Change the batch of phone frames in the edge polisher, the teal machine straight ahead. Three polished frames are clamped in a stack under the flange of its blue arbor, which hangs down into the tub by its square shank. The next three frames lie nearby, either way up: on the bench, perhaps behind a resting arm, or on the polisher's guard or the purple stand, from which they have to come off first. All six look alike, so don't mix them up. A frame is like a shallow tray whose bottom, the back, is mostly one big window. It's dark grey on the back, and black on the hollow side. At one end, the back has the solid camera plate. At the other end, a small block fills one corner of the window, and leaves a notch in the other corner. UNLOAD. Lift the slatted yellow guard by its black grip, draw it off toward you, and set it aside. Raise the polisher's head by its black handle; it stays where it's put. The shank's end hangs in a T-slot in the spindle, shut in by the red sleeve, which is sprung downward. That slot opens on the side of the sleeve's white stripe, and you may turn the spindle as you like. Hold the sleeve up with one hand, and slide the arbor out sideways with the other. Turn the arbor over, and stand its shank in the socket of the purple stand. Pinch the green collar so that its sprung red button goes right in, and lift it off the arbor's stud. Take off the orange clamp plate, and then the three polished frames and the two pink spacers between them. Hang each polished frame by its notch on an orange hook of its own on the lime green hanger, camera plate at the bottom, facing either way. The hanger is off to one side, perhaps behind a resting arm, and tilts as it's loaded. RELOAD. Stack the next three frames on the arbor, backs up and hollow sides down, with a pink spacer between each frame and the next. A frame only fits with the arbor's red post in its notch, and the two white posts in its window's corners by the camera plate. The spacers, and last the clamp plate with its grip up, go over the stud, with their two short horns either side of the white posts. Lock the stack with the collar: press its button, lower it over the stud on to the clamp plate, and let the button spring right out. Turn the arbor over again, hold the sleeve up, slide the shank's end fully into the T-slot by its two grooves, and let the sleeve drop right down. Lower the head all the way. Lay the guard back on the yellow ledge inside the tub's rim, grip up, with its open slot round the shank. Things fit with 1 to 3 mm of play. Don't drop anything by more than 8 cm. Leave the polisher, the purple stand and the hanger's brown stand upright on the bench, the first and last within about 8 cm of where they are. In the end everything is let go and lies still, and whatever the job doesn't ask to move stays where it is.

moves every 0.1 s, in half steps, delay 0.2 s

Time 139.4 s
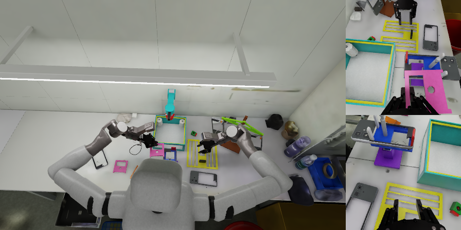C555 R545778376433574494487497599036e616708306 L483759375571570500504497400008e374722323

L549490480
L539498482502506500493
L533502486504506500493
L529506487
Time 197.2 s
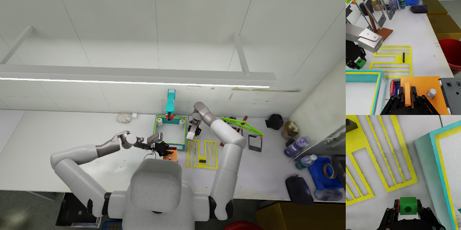C555 R541795411498600495408500539035e574698348 L503766366587550496496500400018e376711330

R485442445498472504490 L496462500506500500500
R481434431496466506490 L494426502508502498500
R477436437498470506490 L484432505518504493500
R478444447500474504490e517448475 L474462505524504493500
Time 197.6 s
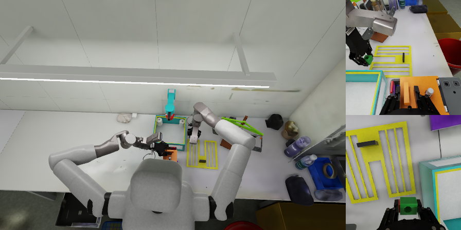C555 R538785399496600491402498521035e581690344 L502762366587550497496501400027e375710328

R478450451500476504490e509450478 L470480499522504493500
R478454453502478502490 L472486497522504491540
R474456451502478502490 L474492497524504491540
R472456451502478504490 L474498495522504491530
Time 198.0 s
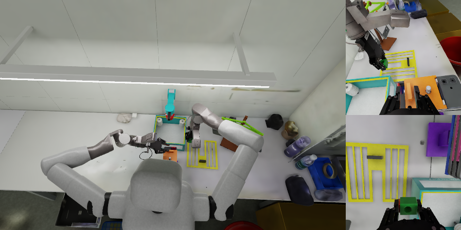C555 R532774386494599489400494500035e586680338 L497753367590544502492521402040e370708321

R466458454504480504490 L476500493522504491511
R462460454506480502490 L478504493522504493500
R460462454506480502490e491460484 L480506491520504493500
R458466456506484502490e485458487 L480508491520504491500
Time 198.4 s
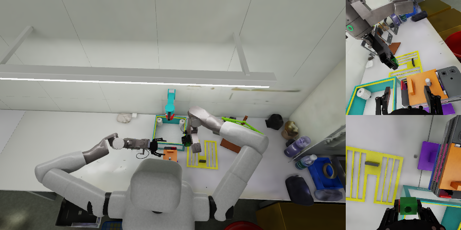C555 R526767377494599490401492487035e587676335 L493752366592539506490536407070e367708315

R456470458508486498490 L480510491522504491500
R454472458506486498490 L480512491522504491500
R448478458506488498490 L480514493520504491500
R446482460508492496490 L480518493520504493500
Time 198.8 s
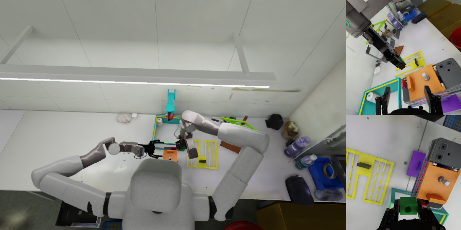C555 R517761368494600493403492475035e584669333 L490753364595531508490552415070e365709311

R446486458508492496490 L482518493520504493500
R448500458506496494490e444462501 L482518491522504491500
R448514458506500492490e432464505 L482522491526506491500
R462516468504500490490 L484520493520504493500
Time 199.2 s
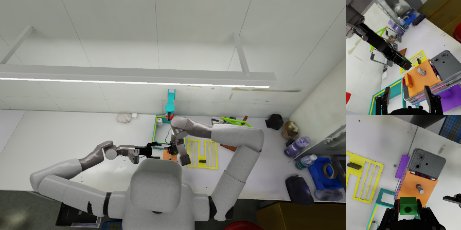C555 R505758359496600497405495470035e577663333 L486755362597524508490566426070e364711308

R483508483 L484522495522506493500e502520496
L484524491528510491500
R500498504 L482530493530512489500
R500498504 L484532495532512489500
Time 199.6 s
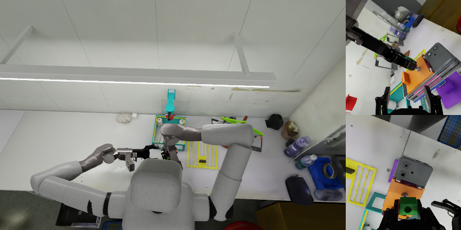C555 R499760353500600498405499470035e568659334 L483759360598517507490580441070e364713307

L484532499530514489500
Re496488492 L486530501530514491500
Re494488492 L486530507530516491500
L488530507530518489500
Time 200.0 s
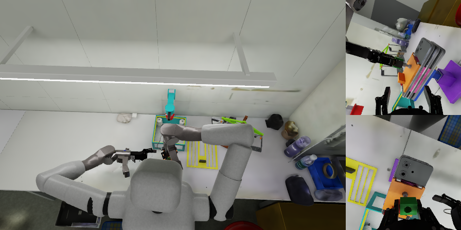C555 R499760354500600498404499470035e568659334 L479765358600507498492594466070e367720312

L491528512526516491500
L493522512520514493500
L495516512518512493500
L496510510510506496500
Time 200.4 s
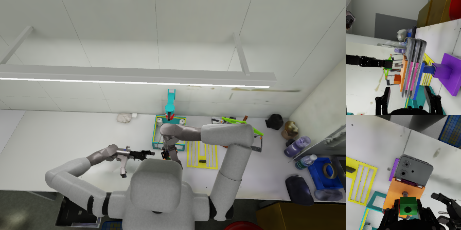C555 R499760354500600498404500470035e567658334 L477770359599503487495598483070e371725317

L498508510508504498500
L496510508510508498500
L498510510512510495500
L499508514512510495500
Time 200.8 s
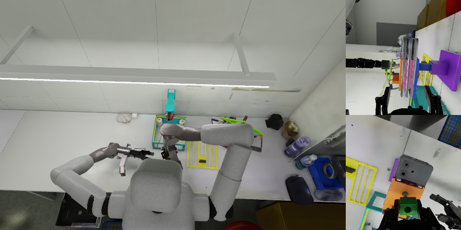C555 R499760354500600498404500470035e567658334 L476773360598501481497600492070e374728320

L499506512510508496500
L500502508506502498500
L500502504
hold
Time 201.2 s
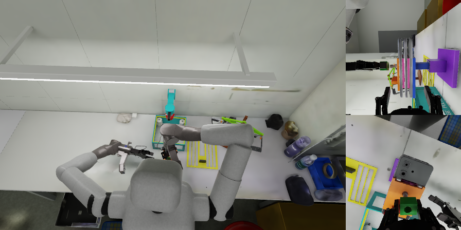C555 R499760354500600498404500470035e567658334 L476774361597500474500600499070e378730324

hold
hold
R502504500500500502490
R504510502
R504508500
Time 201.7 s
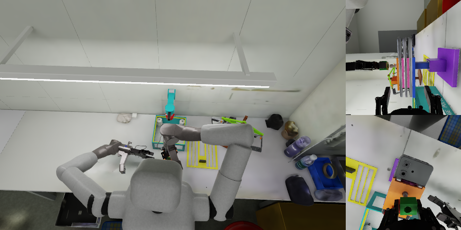C555 R499760354500600499405499470035e567658334 L476774362597500475500600500070e378731324

R502504498
R500510498
R500516498
R502522496
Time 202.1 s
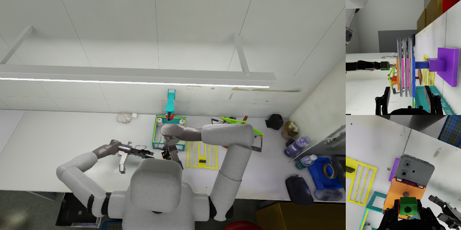C555 R499761355499600499404499470035e568658334 L476774362597500475500600500070e378731324

R502524496
R502518496
R500516496
R500516498
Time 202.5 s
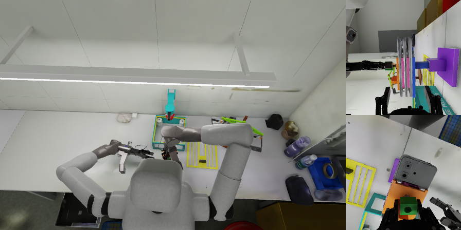C555 R499764355499600499404499471035e568660335 L476774362597500475500600500070e378731324

R502518496
R502518496
R500514496
R500508498
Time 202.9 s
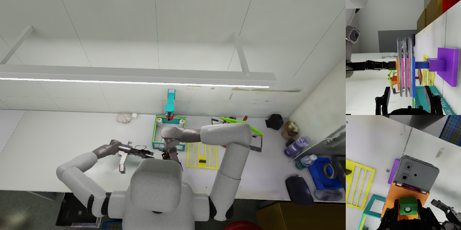C555 R499767355499600499404499471035e567661336 L476774362597500475500600500070e378731324

R500506498
R500506496
R500506496
R500506496
R500506496
R500506496
R500506496
R500506496
R500506496
R500506496
R500506496
R500506496
R500504496500500500514 L528500493
R500504496500500500506 L547498486500498500500
R500502496 L553496480
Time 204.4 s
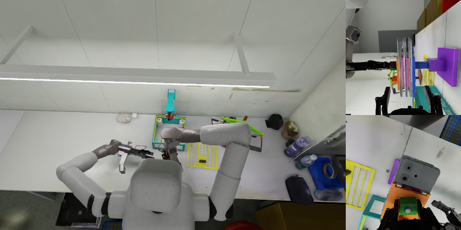C555 R499768355499600499404499471036e567661337 L476775362597501475499600500070e378731324

L531498485
R500502498500500500519 L514498491
R500502498500500500519 L506498498
R500502498500500500512 L504498500
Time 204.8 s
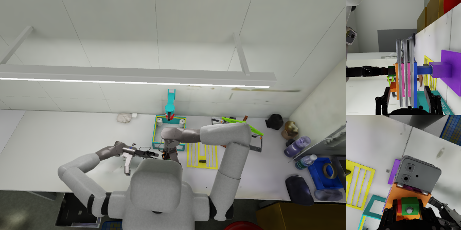C555 R499768355499600499404499471045e567661337 L483775359597500476500600500070e379732325

hold
L504498498
hold
hold
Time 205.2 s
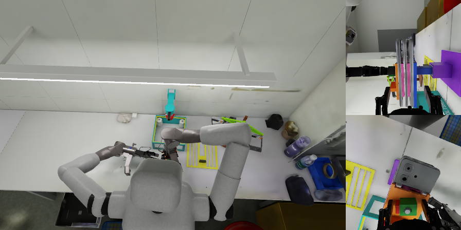C555 R499768354499600499404499471060e567661337 L484774359597500476500600500070e379732325

R500486498
R500476498
R500470504
R500474506
R500478506
R500480506
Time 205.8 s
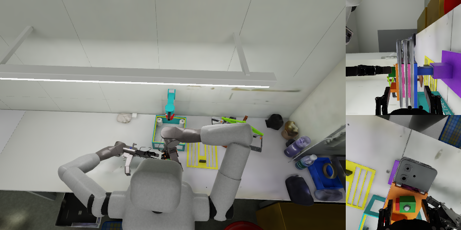C555 R499764353499600498404499470060e568660335 L484774359597500476500600500070e379732325

R500480506
R500480506
R500482504
R498488504
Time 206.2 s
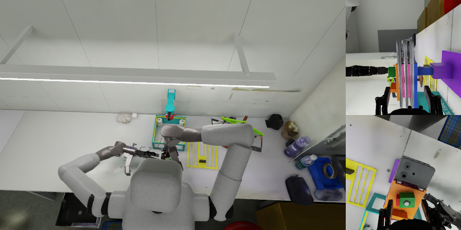C555 R500761354500600498404499470060e568658334 L484774359597500476500600500070e379732325

R498494504
R500496504
R500496504
R500496504
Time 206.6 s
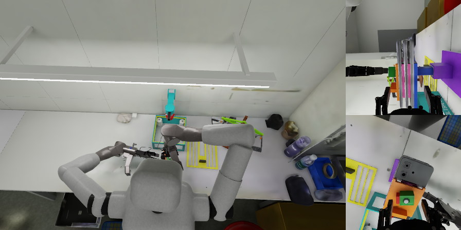C555 R499760354499600499404499471060e568658333 L484774359597500476500600500070e379732325

R500496504
R500498502
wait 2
R501494512492510510511 L520500497
R499488524485522519511 L540500492500504500500
R501490532483528523507 L541498488
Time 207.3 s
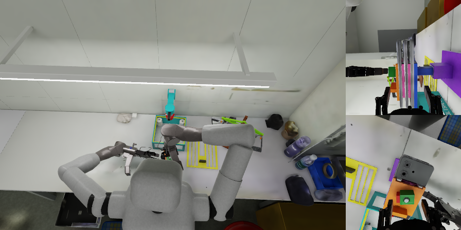C555 R499759354497600497404496472063e570659333 L485774359597501476499600500070e379732325

R501492530483528523500 L534500490
R503494528481528523500 L528500491
R503494528481528523500 L530500489
R505494526481528523500 L518502493498500500460
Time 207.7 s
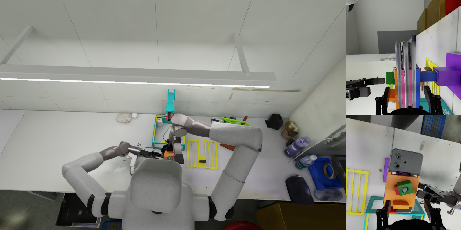C555 R499756361479597487403478493070e578663333 L493774357597500474500600500070e382734327

R505494526483528523500e546542498 L506502496498500500460
R505494526483528523500e546546498 L500502498500500500460
R503494526481528525500 L498498500500500498460
R503496526481528525500 L498498500500500498460
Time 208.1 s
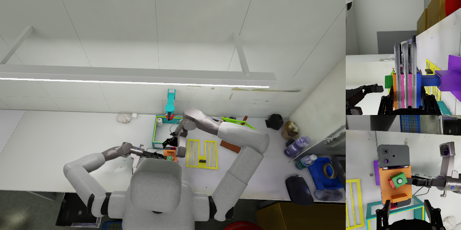C555 R499754365463591482407465512070e585669332 L495774357597501474499600500050e382735327

R505496526483528523500 L500500500500500500460
R507498524483528521500
R507498524481528523500
R507498524481528523500e534542488
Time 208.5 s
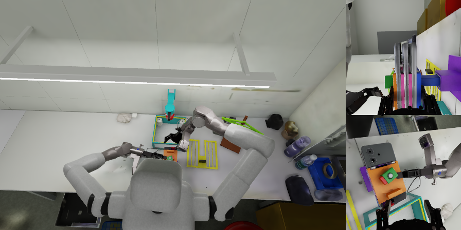C555 R499752370444581481419452535070e593676331 L495774357597500474499600500050e382735327

R509500524483528523500
R507498522483528523500
R507498522481528523500
R509500522481528521500
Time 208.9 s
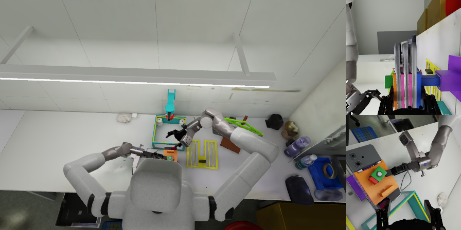C555 R500750376426566485439445557070e599683328 L495774357597500474499600500050e382735327

R511504522483528521500
R509502520483526523500
R509504518481526523500
R509504518481528521500e523538479
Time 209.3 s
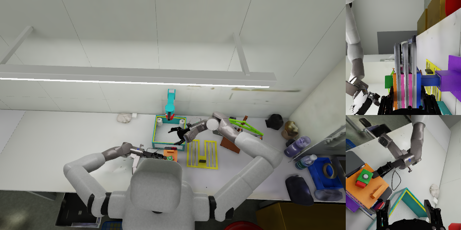C555 R502748381414551494462445574070e604689324 L495774356597501474499600500050e382735327

R511504518481528521500e523538477
R509500518483526525500
R509502520483526523500 Le500492506
R507502520483526523500 Le500490506
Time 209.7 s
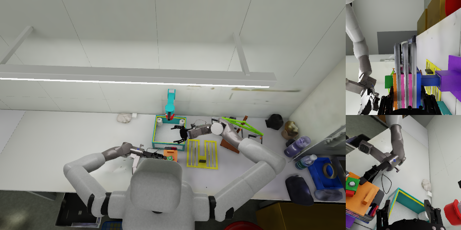C555 R504747386407536507486450585070e608695320 L495774356597501474499600500050e382734328

R507502520483526523500
R507504520481526521500
R507502522481526521500
R505500524481526523500
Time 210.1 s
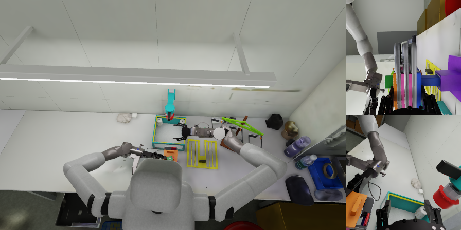C555 R505746392405522522511460591070e610699317 L495774356597501474499600500050e382734328

R505500526481526523500
R501498528483526521500
R501496532483526521500
R499494530483524521500e500524500
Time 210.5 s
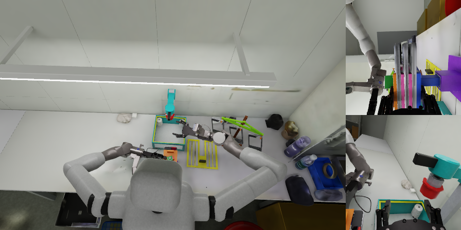C555 R506744398408511536532473591070e611702316 L495774356597501474499600500050e382734328

R497496528485520519500e498522502
R497498520489516515500
R495500516492512510500
R493498512492508508500
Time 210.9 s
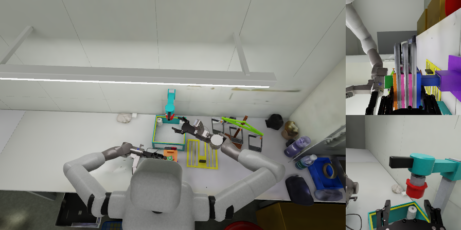C555 R507742405414503551550488586070e611705316 L495774356597501474499600500050e382733328

R494498510492506508500
R494498510494506506500
R494500510494508506500
R494498510494506506500
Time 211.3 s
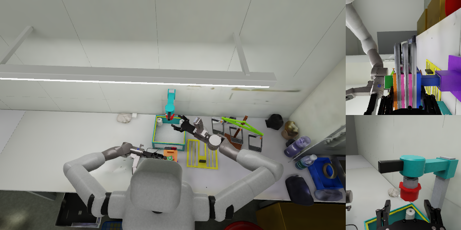C555 R507741408417501556556495582070e610706318 L495774356597501474499600500050e382733328

R494500506496504506500
R496502504
R498506500
R500504498
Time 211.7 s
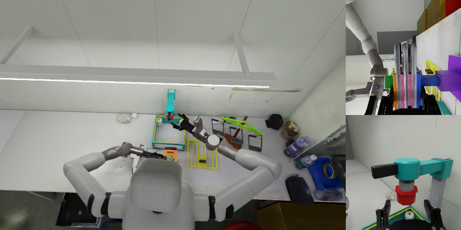C555 R506740411420498560560499580070e610706319 L495774356597501474499600500050e382733328

R498504498
R498504498
hold
hold
hold
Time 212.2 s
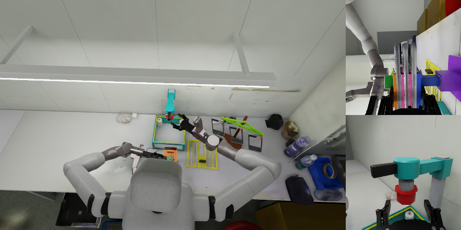C555 R507740411420498560560500580070e609706319 L495774356597501474499600500050e382733328

hold
R479500517
R461500530
R459500530
R469502523
R475502521
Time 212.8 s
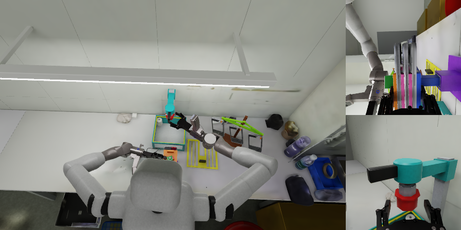C555 R501740414420498560560500580070e606707324 L495774356597501474499600500050e382733328

R483500517
R492500508498502500460
R500500504498502500460
R500500502500500500460
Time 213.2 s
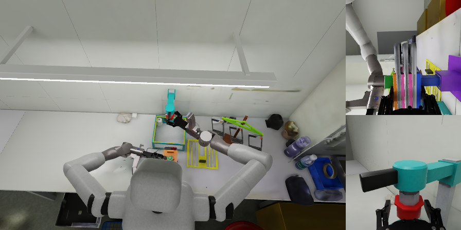C555 R497740417420498560560500580064e603707328 L495774356597501474499600500050e382733328

R500500500500500500460
R500500500500500500460
R500500500500500500460
R500478500
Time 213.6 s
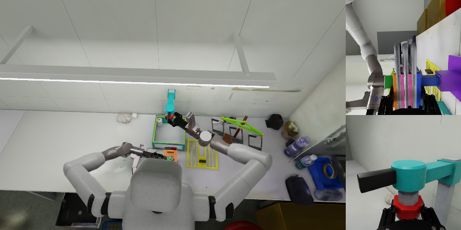C555 R497740418420499560560500580046e603707328 L495774356597501474499600500050e382733328

R500458500
R500462500
R500482500
R500494500e504508496
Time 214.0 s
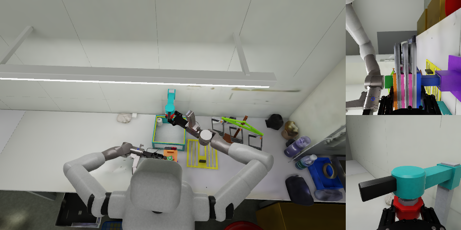C555 R497736418420499561561501580046e604706327 L495774356597501474499600500050e382733328

R500494500
R500496500
R500496500
R500496500
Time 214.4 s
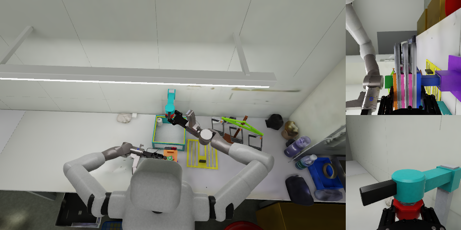C555 R497736418420499560560500580046e604706327 L495774356597501474499600500050e382733328

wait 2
L500480500
L500462500
L498448500
L498448500
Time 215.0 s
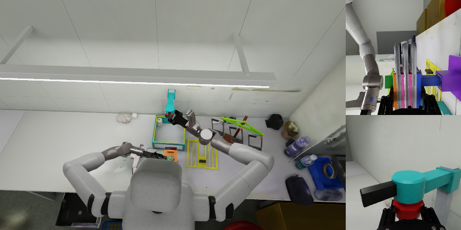C555 R497735418420499560560500580046e604706326 L495772356597501474499600500050e381732328

L500450498
L500452498
L515462471
L528472449
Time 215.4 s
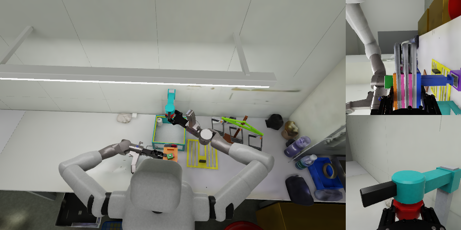C555 R497735418420499560560500580046e604706326 L495764356597501474499600500050e379729327

L526480447
L509490472454502510490
L500498492411500522490
L498500496399502527490
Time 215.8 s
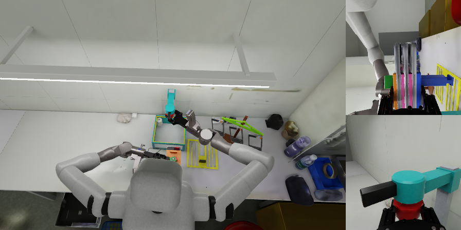C555 R497735418420499560560500580046e604706326 L500759349597500474496599487050e377726326

L498502494393502529490
L498500492385502531490
L497498488375504534490e511434532
L496498490366504536490e509440526
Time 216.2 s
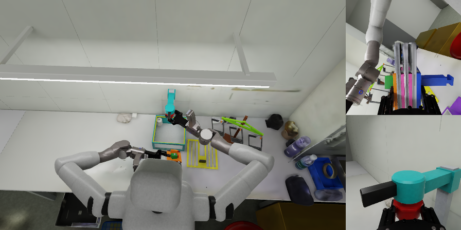C555 R497735418420499560560500580046e604706326 L500759350597500476483572433050e377720329

L493494488354504537490e507448518
L493488482343504535490e500458510
L493482478335504534490e498470502
L495476476335504532490e496478498
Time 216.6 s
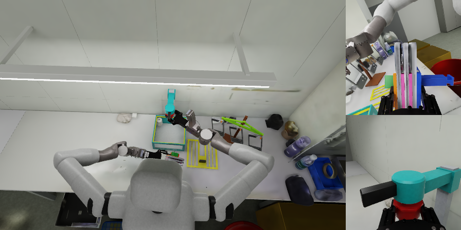C555 R497735418420499560560500580046e604706326 L500762351597505478477514404050e378713332

L495472478343504529490
L497472484359502526490
L500482490381502525490
L500490492399502523490e500502500
